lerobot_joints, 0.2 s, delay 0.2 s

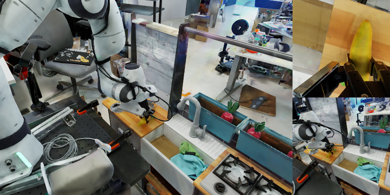R joints 7 54 -5 -120 -7 184 -8, 553 24 22, 17 -5 -98, -33 94 -10, 23. Camera 67 -587 743, 51 63 -59, 78 -63 0
{"j1.pos": 7.3, "j2.pos": 54.2, "j3.pos": -4.6, "j4.pos": -120.0, "j5.pos": -6.5, "j6.pos": 184.0, "j7.pos": -8.4, "grip.pos": 28}

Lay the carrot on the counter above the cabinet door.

{"j1.pos": 7.6, "j2.pos": 54.5, "j3.pos": -4.6, "j4.pos": -119.7, "j5.pos": -5.8, "j6.pos": 184.4, "j7.pos": -8.0, "grip.pos": 0}
